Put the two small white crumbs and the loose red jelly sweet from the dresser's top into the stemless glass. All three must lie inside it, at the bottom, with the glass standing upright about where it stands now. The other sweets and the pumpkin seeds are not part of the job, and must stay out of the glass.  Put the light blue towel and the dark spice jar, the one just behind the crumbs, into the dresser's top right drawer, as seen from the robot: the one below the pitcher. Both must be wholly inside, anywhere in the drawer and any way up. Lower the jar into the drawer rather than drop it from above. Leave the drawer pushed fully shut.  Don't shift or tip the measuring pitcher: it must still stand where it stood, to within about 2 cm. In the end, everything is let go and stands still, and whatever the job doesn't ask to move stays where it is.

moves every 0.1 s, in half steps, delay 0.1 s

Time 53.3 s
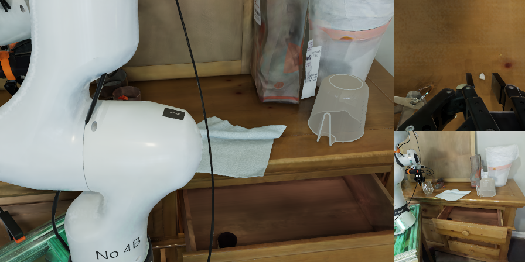C535 R406638467502600499401502490029e458500392

R491536508
R491530510
R491528510
R491524510
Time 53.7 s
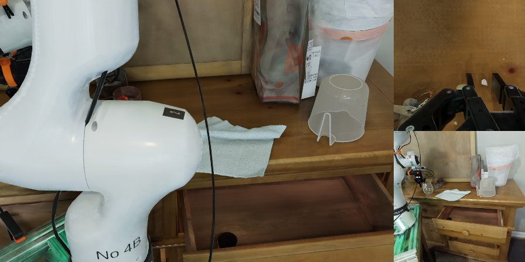C535 R407641467502600499401502490029e458501393

R489520509
R489518509
R489516509
R491516510
R491516510
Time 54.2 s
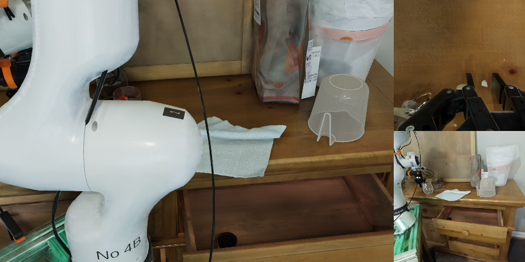C535 R406642467502600499401502490029e458501394

R491516508501498504471
R494512505501498503471
R497506503501500503474
R499504502500500500483
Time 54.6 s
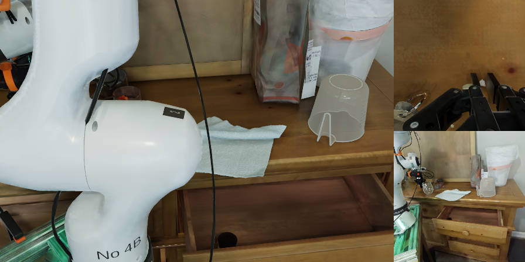C535 R405643468500600501401500490007e458502395

R500504500500500500493
R500504500500500500493
R500504500500500500494
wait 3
R506478495
R511454493
R521402486
R532352478
R561316458
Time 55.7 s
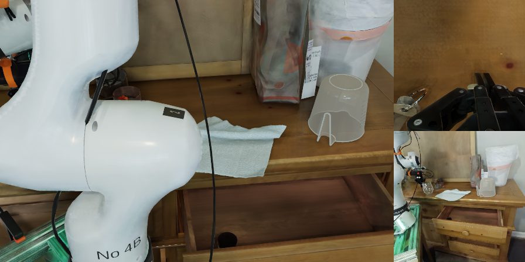C535 R406637469499600501400499491006e458499389

R586298439
R623324408
R651356386
R670404371
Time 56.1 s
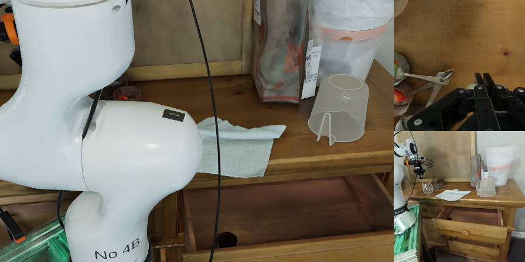C535 R415614465500600500400500491006e459493369

R678438365
R661478374
R641506383
R606526403
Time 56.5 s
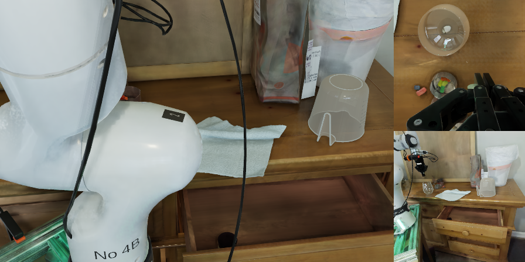C535 R443606449502600501400502491006e460493342

R581536421
R546524447
R524512470
R510502482503496505494
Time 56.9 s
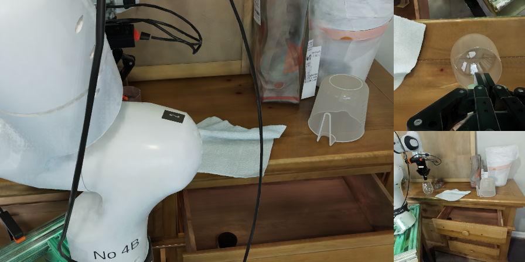C535 R452611441502600499400502491006e460494333

R504496489503496505494
R502494492
R502494492
R502496492
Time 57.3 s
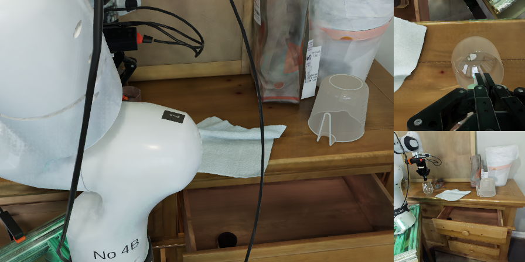C535 R452611440501600499400501490006e460495332

R502496492
R502498494
hold
hold
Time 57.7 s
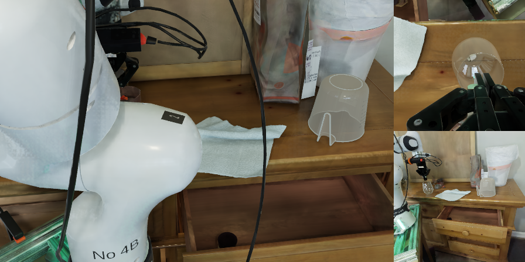C535 R453610439500600501401500489006e459496330

hold
hold
hold
hold
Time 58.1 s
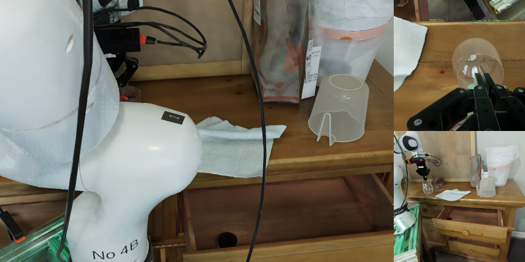C535 R453610439500600501401500489006e459496330

R497520501
R497540501
R497562503
R496576505
R496574507
R493568508
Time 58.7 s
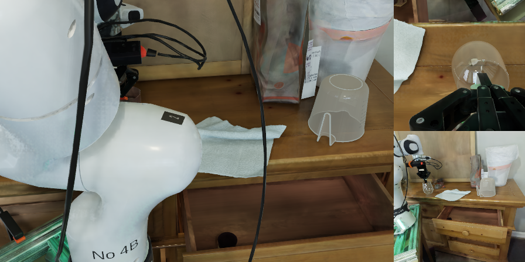C535 R453618439501600501401501488000e459494334

R493546508
R500500500500500500500
R500500500
R499494502
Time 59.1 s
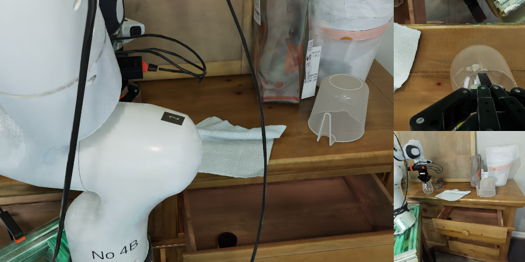C535 R453623439500600500401500488000e459493339

hold
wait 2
R500468500
R497440501
R500398506
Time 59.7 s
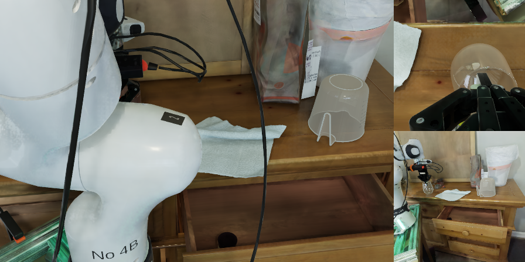C535 R453621439501600501401501488000e459494336

R500366513
R511378533500480500540
R521402553500462500540
R538454579496438499537
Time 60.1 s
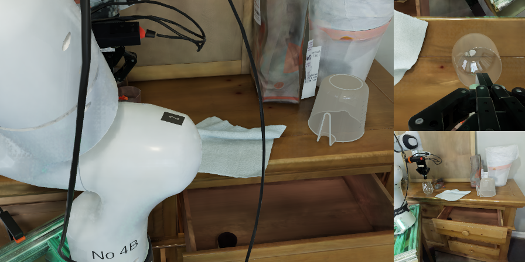C535 R453604443500600503402501482011e459495331

R550494601494422498528
R555526620490412497520
R554544636490408499511
R551562639490408497500
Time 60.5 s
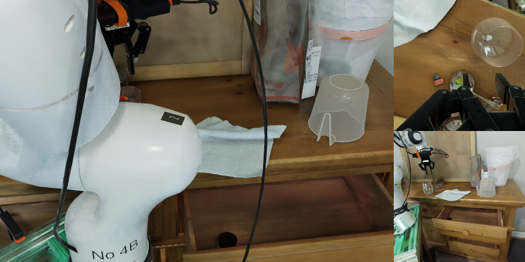C535 R460601455500600503417502445040e462493341

R548574636492406498500
R543596624494434498500
R540610615494460498500
R532610592497480497500
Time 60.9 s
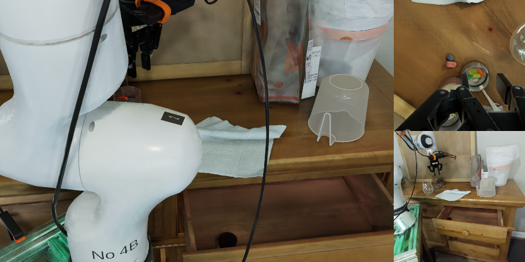C535 R465610469499600502440500420040e466491360

R525602575497488497500
R519572552497494495500
R516544536497496495500
R513520525499496496500
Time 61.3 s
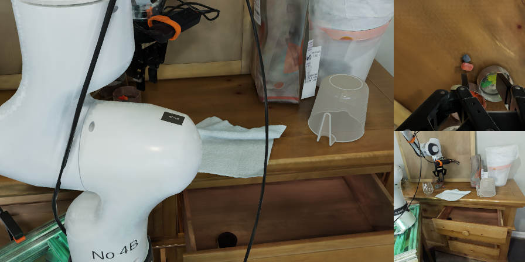C535 R467623478498600499444498417040e468494376

R513508519
R514506515
R513508512
R511510512
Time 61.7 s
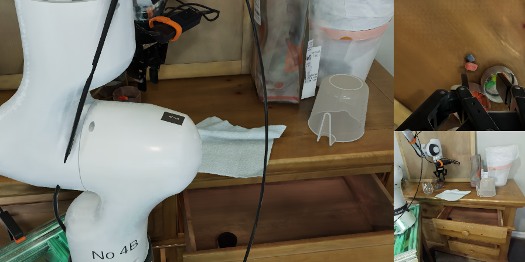C535 R468623479499600500445499417040e468494378

R505510510
R500508506
R497506503
hold
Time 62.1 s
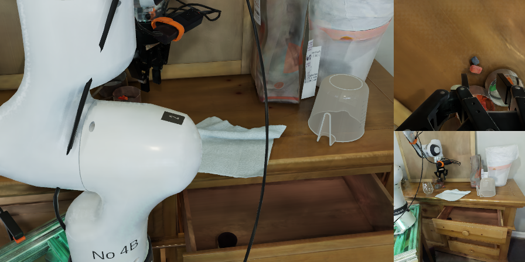C535 R469625480500600500446500416040e468495380

hold
hold
hold
hold
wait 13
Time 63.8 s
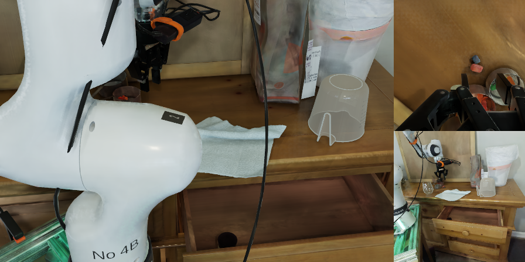C535 R469624480500600500446500416040e468495380

hold
R494520500500480500500
R487540507500458500500
R484556510500452500500
R483570514500454500500
R487576515500468500500
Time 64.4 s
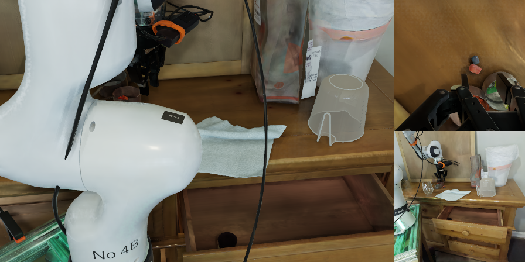C535 R468628480501600500460500408040e468496382

R491576514500478500500
R494570513499486502500
R496564511499490502500
R496546511499492502500
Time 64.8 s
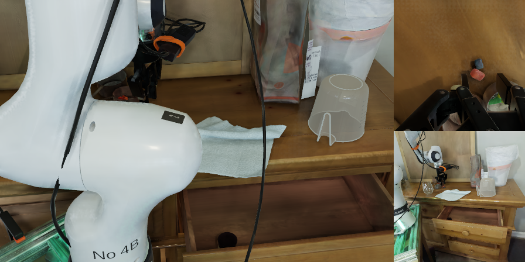C535 R467637480501600500466500406040e469498388

R499532510500492500500
R501520511500492500500
R501512511500494500500
R501510511500494500500
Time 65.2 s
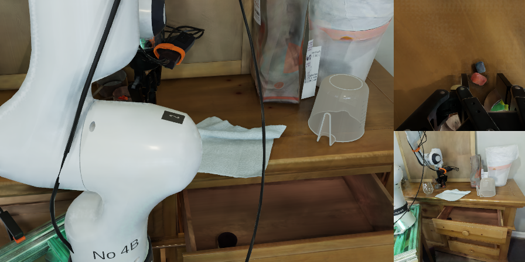C535 R467640480501600500467500406040e469499390

R501510511
R499510510
R499510510
R500506508499498502460
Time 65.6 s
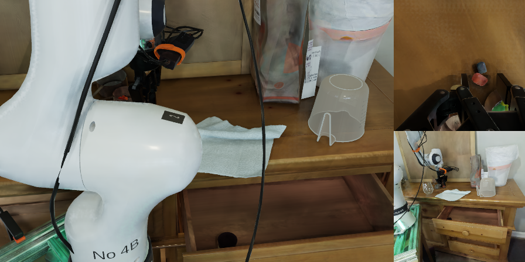C535 R467641481501600500469500405040e469499391

R500504506499498502460
R501500504499500502463
R499498502500500500472
R498498499500502500481
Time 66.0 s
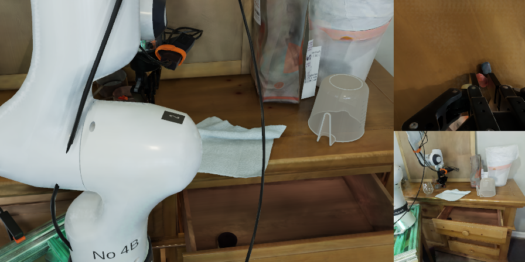C535 R467642482501600500470500405016e469500392

R497498497500502500486
R499498497500502500486
R499498497500502500486
hold
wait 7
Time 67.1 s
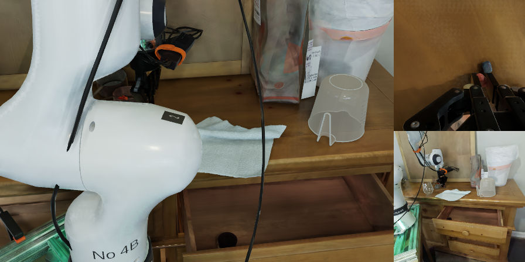C535 R467642482501600500469500405014e469500392

hold
hold
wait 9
R499478496500510500490
R500454494500518500490
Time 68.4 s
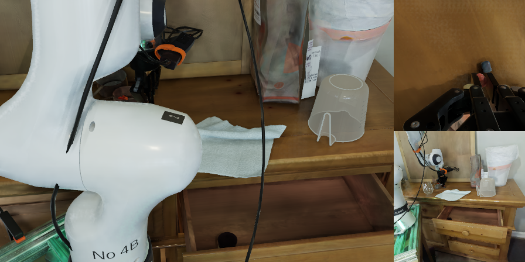C535 R467641482501600500468501405014e469499392

R497410491499538502490
R496370486497552501490
R485344466499568502490
R478330449499578502490
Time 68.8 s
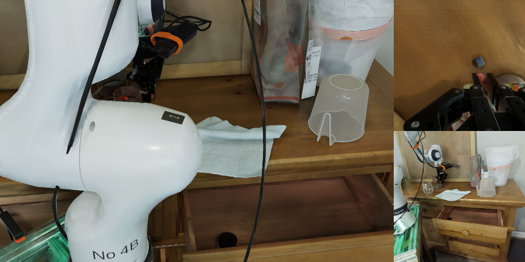C535 R468628481501600500447501415014e468496381

R461352410501584503490
R451378376501586503490
R443422346501584503490
R442454331501582503490
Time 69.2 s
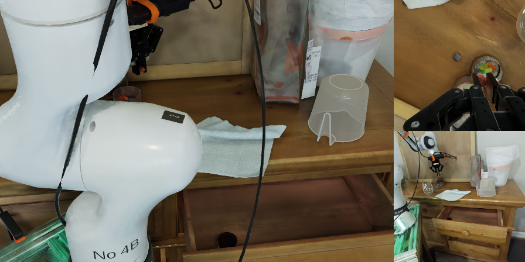C535 R462607468501600499417501444014e465492359

R447490339501576503490
R453514354501570503490
R465530384501556503490
R471534411503546503490
